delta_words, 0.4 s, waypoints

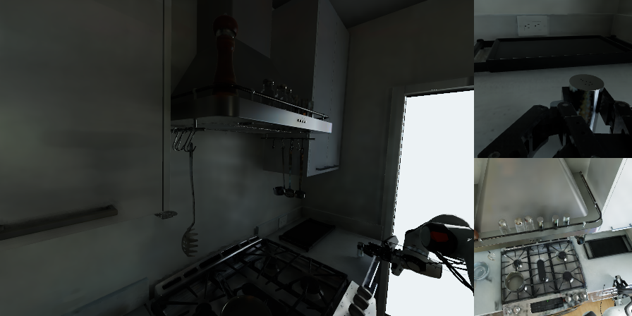R 781 618 1120, -55 14 83, 83 0 55, 32. Camera 691, 0 8 100, 100 -3 0

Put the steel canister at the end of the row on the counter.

R left 2 down 1 away 1 tipaway 0 close 32
